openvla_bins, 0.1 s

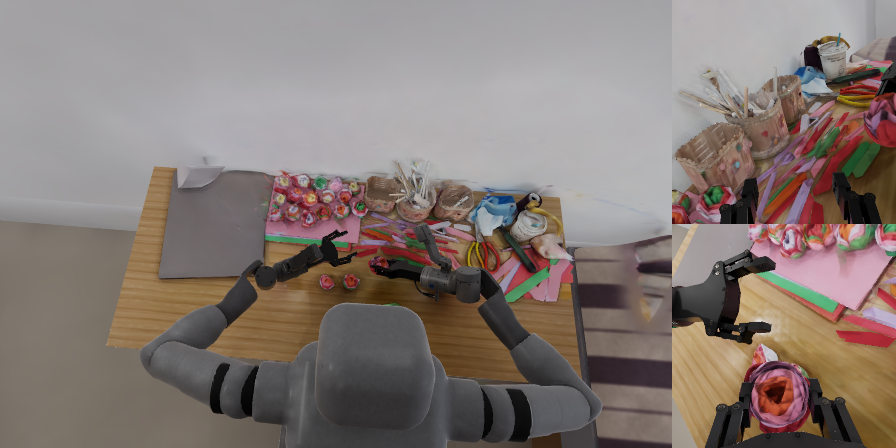R 126 116 1211, -78 -13 62, 63 -25 74, 43. L 36 58 1247, 90 -36 24, 41 89 -20, 61. Camera 1328, 1 -37 -93

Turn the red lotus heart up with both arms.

128 130 132 135 136 125 147 128 122 135 121 115 134 217
